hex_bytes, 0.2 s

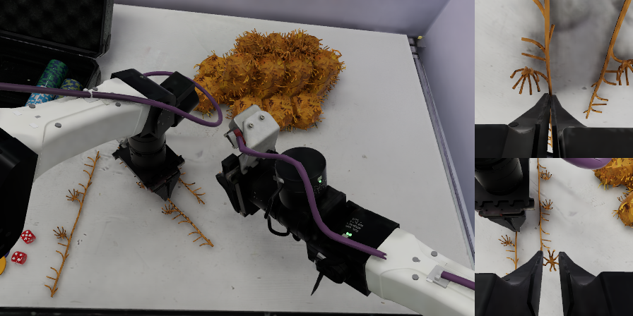R 58 570 282, -59 44 67, 75 -1 66, 17. L -48 696 298, -2 100 -1, 72 2 70, 3. Camera 717, 11 87 48, 99 -13 0

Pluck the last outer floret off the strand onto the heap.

998AD87A577681D83AF877FE8037FC800800800FFF
